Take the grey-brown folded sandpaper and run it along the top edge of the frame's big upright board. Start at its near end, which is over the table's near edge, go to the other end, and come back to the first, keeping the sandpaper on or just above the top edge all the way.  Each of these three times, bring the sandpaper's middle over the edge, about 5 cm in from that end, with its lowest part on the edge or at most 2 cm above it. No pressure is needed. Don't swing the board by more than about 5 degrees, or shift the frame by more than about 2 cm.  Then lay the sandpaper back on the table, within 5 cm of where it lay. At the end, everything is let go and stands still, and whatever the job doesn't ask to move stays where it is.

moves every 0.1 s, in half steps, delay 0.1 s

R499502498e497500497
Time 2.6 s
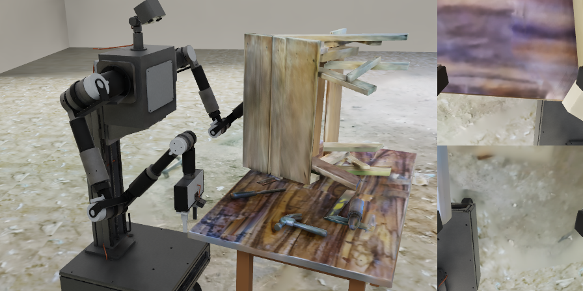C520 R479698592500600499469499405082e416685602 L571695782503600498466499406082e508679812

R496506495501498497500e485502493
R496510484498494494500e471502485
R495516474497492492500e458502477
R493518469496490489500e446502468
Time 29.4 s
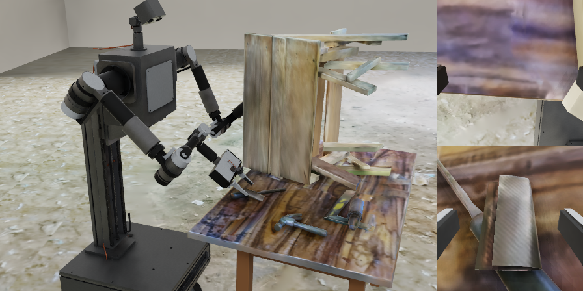C520 R534708682574566488465524410061e459657604 L571695782503600498466499406082e508679812

R503512501
R499510503
R498514505
R496516506
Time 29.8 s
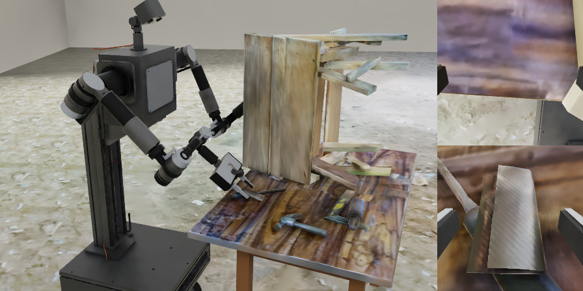C520 R535712683574566488465522409061e458658605 L571695782503600498466499406082e508679812

R497510503
R498504501500500500495
R500500500500500500495
R500500500500500500494
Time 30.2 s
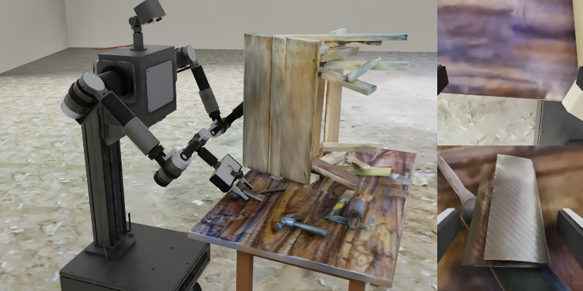C520 R534713683574566488465522409058e458659606 L571695782503600498466499406082e508679812

R500500500500500500495
R500500500500500500494
R500500500500500500495
R500500500500500500494
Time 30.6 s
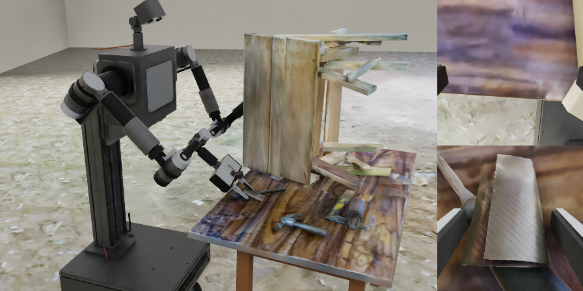C520 R534713683574566488465522409051e458659606 L571695782503600498466499406082e508679812

R500500500500500500495
R500500500500500500494
R500500500500500500495
R500500500500500500494
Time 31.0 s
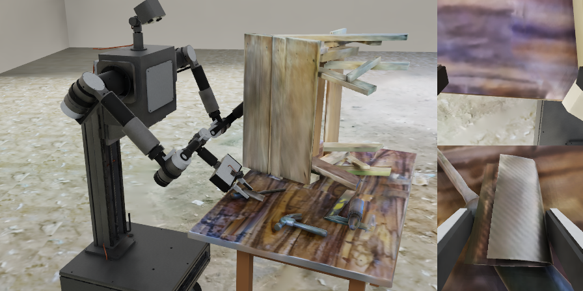C520 R535713684574566488466523409044e458659606 L571695782503600498466499406082e508679812

R500500500500500500495
R500500500500500500494
R501500502500500500495
R500500500500500500495
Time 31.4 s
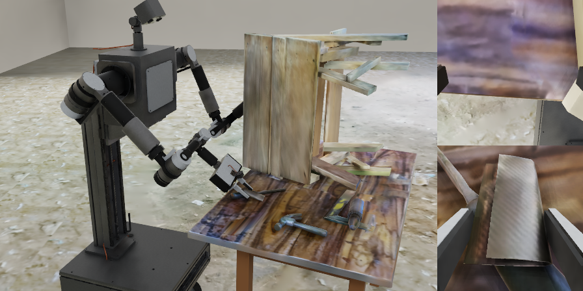C520 R535713684575566488466523409042e458659606 L571695782503600498466499406082e508679812

R501492497500500500507
R502486495
R503478497
R502472499
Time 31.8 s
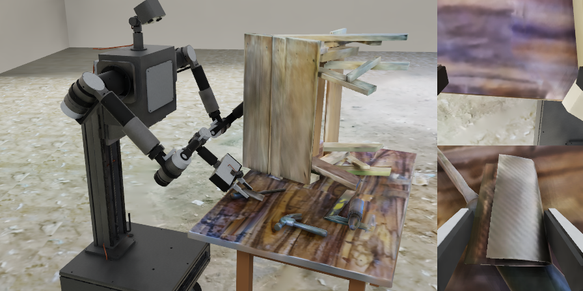C520 R534712684574566488465522409042e458658606 L571695782503600498466499406082e508679812

R502470499
R503476501
R503488501
hold
